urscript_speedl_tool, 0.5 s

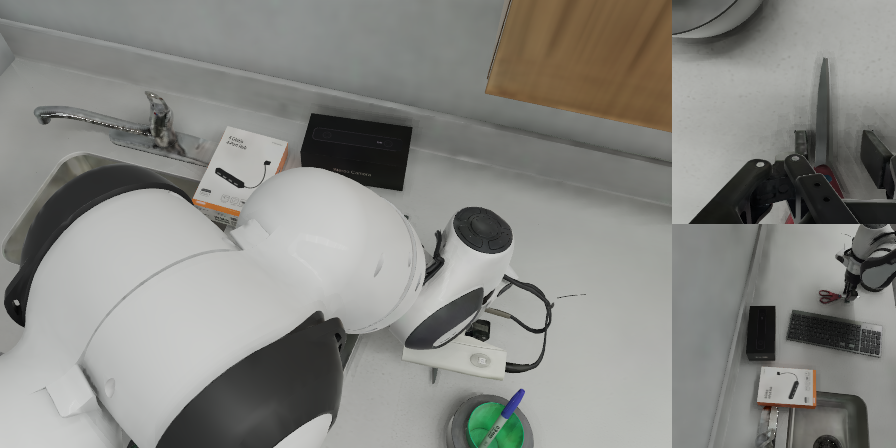R 159 892 340, -2 100 -1, -98 -2 20, 40. Camera 911, 0 84 54, 100 0 0

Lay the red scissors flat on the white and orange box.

speedl(in_tool([-0.001, -0.002, 0.001, -0.01, -0.01, 0.00]), a=5)
rq_move(255)
